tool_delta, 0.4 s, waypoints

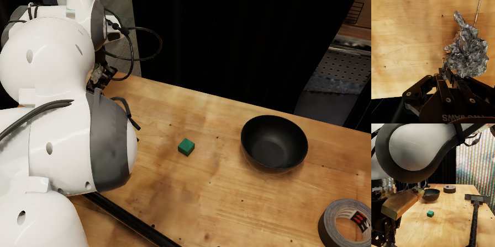R -241 742 702, -4 100 1, -91 -3 41, 13. Camera 834, 0 79 61, 100 0 0

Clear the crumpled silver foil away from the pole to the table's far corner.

R484508513504499504487
